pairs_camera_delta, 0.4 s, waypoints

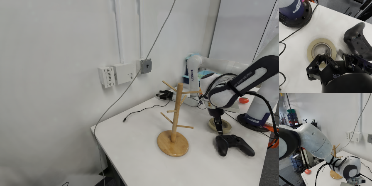R 479 218 672, 37 90 24, -46 40 -79, 52. Camera 525, -3 -90 -44

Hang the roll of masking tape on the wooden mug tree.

position x=+0 y=-3 z=-3 rotation rx=+0.2 ry=+0.4 rz=+0.1 grip=+1
